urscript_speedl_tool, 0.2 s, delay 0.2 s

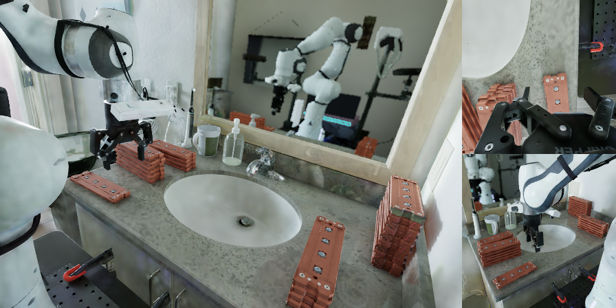R -244 294 572, 0 100 -1, -63 0 -77, 88. Camera 401, 4 38 92, 99 -11 0

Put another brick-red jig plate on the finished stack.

speedl(in_tool([-0.116, 0.018, 0.139, -0.01, 0.00, -0.07]), a=5)
rq_move(0)
